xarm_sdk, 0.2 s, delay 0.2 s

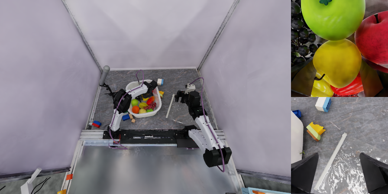R 278 -253 191, 89 15 -44, 11 -99 -12, 84. L 350 48 39, 36 26 -90, 45 -89 -8, 76. Camera -165 11 957, 49 3 -87, 1 -100 -3
right.set_servo_cartesian([278.2, -252.7, 191.5, -165.2, -63.1, -7.0])
right.set_gripper_position(850)
left.set_servo_cartesian([349.7, 47.6, 39.1, -175.1, -25.8, 24.8])
left.set_gripper_position(770)

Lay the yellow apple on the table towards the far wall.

right.set_servo_cartesian([278.2, -252.7, 191.6, -165.1, -63.1, -7.0])
left.set_servo_cartesian([356.1, 47.1, 119.1, -177.0, -26.8, 24.8])
left.set_gripper_position(357)
